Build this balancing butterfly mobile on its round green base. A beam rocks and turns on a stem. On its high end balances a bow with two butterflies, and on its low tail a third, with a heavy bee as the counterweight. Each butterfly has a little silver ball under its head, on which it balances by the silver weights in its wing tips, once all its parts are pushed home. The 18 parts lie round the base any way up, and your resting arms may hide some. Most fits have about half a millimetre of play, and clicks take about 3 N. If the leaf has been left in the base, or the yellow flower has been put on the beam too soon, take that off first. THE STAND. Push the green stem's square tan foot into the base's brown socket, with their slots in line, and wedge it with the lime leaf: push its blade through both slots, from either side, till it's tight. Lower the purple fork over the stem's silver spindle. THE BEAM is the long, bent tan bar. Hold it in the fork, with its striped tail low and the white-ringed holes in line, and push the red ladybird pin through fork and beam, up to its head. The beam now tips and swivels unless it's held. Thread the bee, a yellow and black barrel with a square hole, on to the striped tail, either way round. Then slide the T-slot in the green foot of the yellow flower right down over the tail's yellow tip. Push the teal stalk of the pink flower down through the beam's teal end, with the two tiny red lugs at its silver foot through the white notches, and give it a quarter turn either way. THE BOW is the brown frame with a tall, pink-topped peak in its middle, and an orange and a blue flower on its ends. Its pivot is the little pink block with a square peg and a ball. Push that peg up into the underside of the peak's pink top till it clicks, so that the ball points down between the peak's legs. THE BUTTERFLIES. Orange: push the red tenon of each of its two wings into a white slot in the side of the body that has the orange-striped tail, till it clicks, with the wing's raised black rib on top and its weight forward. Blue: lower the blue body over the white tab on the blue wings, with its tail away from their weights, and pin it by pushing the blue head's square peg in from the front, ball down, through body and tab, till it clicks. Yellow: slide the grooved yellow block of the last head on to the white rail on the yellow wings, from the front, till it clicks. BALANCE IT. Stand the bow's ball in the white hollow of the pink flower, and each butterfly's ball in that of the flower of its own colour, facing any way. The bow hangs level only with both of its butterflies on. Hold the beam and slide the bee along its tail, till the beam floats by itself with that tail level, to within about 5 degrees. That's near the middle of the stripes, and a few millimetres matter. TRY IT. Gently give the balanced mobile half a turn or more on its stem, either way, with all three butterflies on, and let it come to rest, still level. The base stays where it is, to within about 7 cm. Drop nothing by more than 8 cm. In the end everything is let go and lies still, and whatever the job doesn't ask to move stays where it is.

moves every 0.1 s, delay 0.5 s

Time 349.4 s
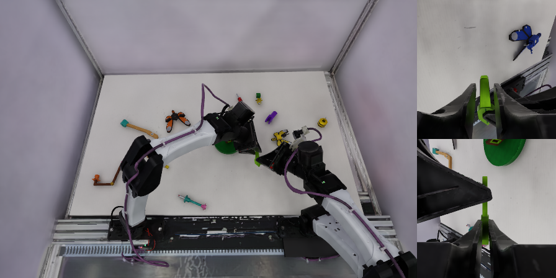C561 R538705344443550566560580492008 L537707353558579519581441499021

R499502501500499498492 L468477495513509495500
R494509505502497491492 L466485496519513493500
R489515509504496484492 L471490500523516491500
R484520513506494478492 L477491503525518489500
R483516518510494476492 L479490505527519488500
R485510525514495476492 L480487506528520488500
R484501531517495477492 L481485506529520487500
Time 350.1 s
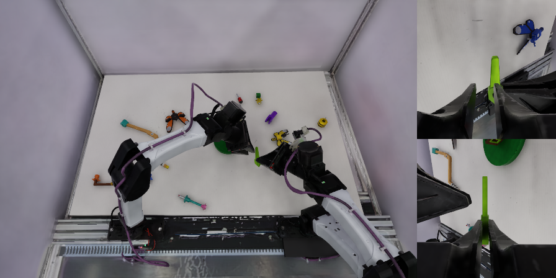C561 R538706344444550566561579492008 L527703350560577521580440493021

R483500533517494477492 L481485505529520487500
R482502532516494476492 L481486504529520487500
R482503531516494476492 L480487503529520488500
R482504530516494476492 L481486503529521488500
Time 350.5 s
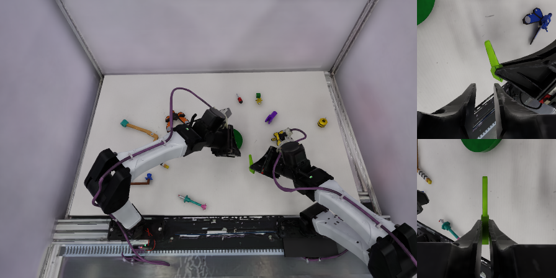C561 R533718342450565558578562498008 L517705349568569525573438472021

R482505530516494477492 L480486502529521488500
R481506529515494477492 L479487501529522488500
R481505530514495478492 L482488499527520489500
R482502529513496481492 L487488498524518491500
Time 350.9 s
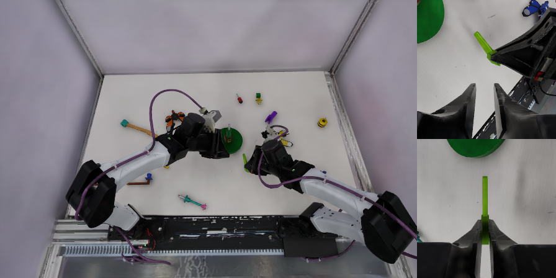C561 R528725347462571559592538513008 L506705349579555529561441446021

R485498528512497485492 L493488497521516492500
R489493527511499490492 L499489498515513494500
R491490525509500495492 L502491499511509496500
R492488524507501498492 L504493499507506497500
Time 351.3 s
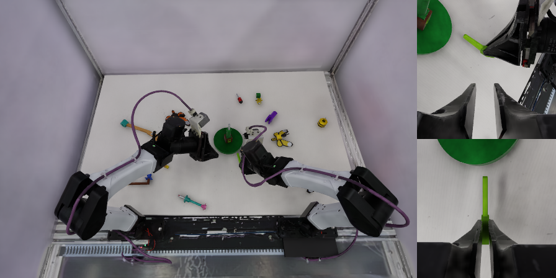C561 R524731351473574561596517523008 L498704350586544528549449429021

R492488523506502500492 L503495499505505498500
R493489523505502500492 L503496499504504498500
R493490522505502500492 L503497499504504498500
R494491522504502500492 L502497500503502499500
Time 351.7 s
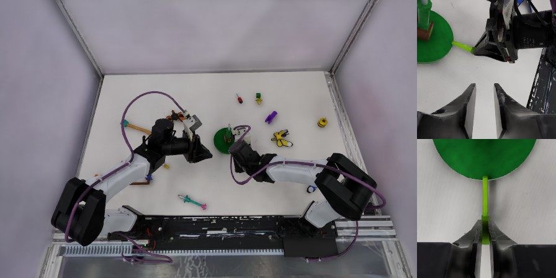C561 R521733356480573565596502528008 L496702350590535524538457418021

R495491519504502501492
R495491516504502501492
R495491513504502501492
R494491512504502501492
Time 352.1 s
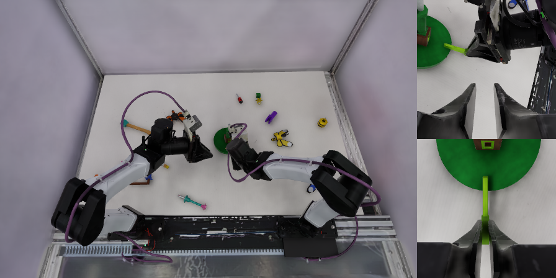C561 R520733358480573565596501529008 L496701349591534522536458416021

R494491512504502501492
R494491512504502501492
R495492511503502501492
R498494507503502501492
